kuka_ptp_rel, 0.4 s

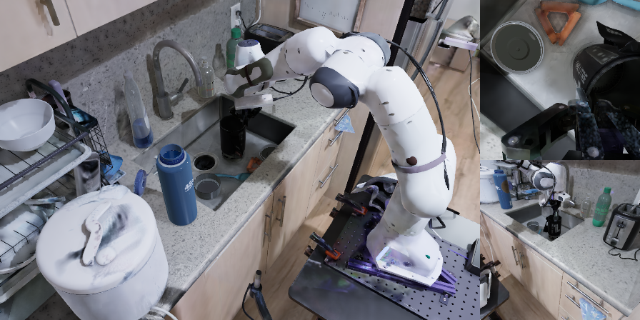R joints 7 38 -25 -97 20 131 16, 659 -172 168, 0 0 -100, 70 71 1, 6. Camera 49 772 1095, 39 -58 -71, -83 -56 0

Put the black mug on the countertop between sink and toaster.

PTP_REL {A1 1.12, A2 -3.77, A3 -1.48, A4 0.15, A5 -1.72, A6 -3.53, A7 1.14}
GRIP(0.0)
